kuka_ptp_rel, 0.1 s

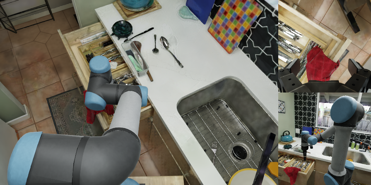R joints -185 -88 127 -129 -90 116, 430 95 100, 1 0 -100, -85 52 -1, 85. Camera -91 -41 1058, 51 -1 -86, -2 -100 0

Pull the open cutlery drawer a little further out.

PTP_REL {A1 0.85, A2 1.15, A3 0.52, A4 -1.63, A5 -0.01, A6 4.39}
